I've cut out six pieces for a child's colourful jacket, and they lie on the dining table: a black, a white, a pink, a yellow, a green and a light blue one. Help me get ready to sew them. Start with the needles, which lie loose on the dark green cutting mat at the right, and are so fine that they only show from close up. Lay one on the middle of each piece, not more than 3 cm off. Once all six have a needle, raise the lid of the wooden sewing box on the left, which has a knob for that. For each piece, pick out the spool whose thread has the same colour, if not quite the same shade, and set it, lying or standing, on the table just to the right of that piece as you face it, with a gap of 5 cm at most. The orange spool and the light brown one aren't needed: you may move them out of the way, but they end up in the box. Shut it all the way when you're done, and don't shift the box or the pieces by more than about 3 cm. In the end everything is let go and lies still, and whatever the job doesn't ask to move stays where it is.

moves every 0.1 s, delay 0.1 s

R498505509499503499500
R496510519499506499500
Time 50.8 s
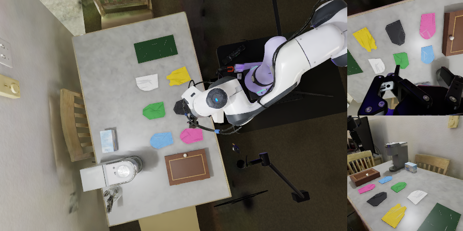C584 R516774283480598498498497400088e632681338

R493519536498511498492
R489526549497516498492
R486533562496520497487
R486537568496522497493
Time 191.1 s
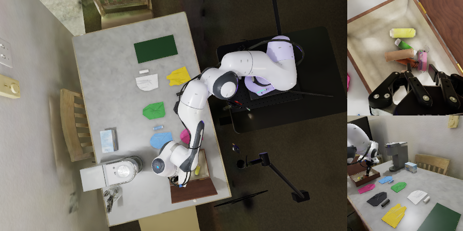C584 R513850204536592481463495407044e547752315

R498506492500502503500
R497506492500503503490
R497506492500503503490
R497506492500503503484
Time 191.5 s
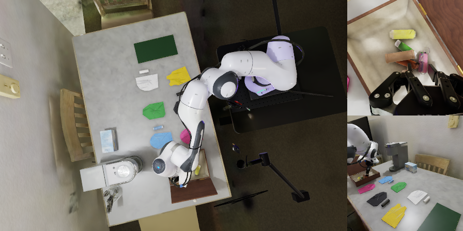C584 R513850204536591481463495407038e547752315

R497507493501502503492
R498507494501502503467
R498507495501501502474
R499507496501501502477
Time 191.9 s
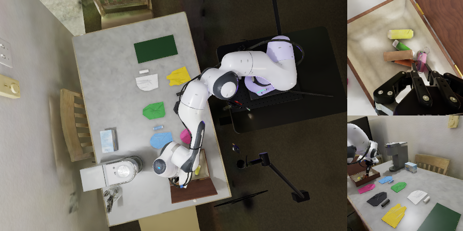C584 R513850203534592480462494408019e547752315

R499508498501501501485
R499508498501501501485
R499508498501501501485
R499508498
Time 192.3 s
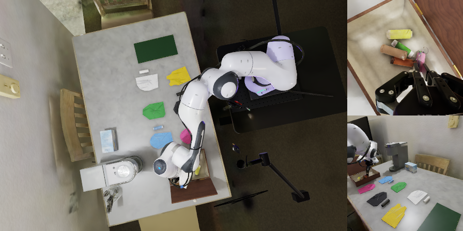C584 R513850202534592480462494408015e547752315

R499508498
R499508498
R499508498
R499508498
R499508498
R499508498
R499508498
R499508498
R499508498
R499508498
R499508498
R499508498501501501514
R500508498501501501514
R499508498501500501514
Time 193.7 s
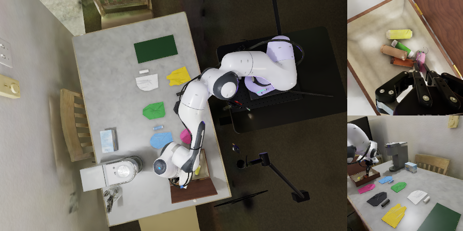C584 R513850202533592480462494408019e547752315

R499507498500500501506
R499507498
R499506498
R499506498500501500471
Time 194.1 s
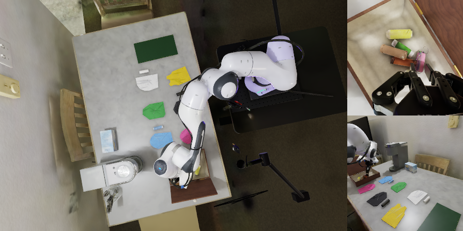C584 R513850202533592481462494408029e547752314

R499506498500501500471
R499506498500501500474
R500507499500500500483
R500507499500500500484
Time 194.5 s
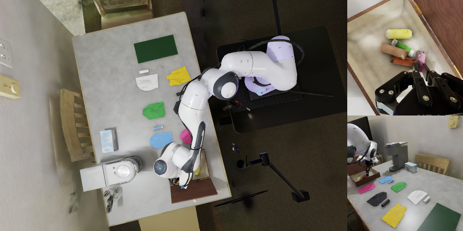C584 R513850202533592480462494408016e547752314

R500507499500500500484
R500507499
R500507499
R500507499
R500507499
R500507499500500500528
R500507499500500500528
R500507499500500500527
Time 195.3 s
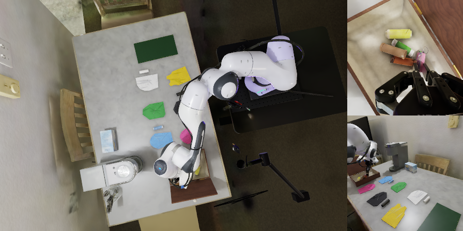C584 R513850202533592480462494408021e547752314

R500506499500500500518
R500505499500500500510
R498500498
R496494497
